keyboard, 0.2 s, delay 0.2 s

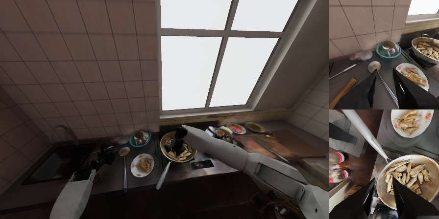R 82 642 429, -17 98 -7, -44 -1 90, 42. L -375 619 429, 24 37 90, 97 -1 -25, 39. Base. Camera 870, 0 51 86, 100 0 0

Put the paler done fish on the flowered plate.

B 10 -1 0.0
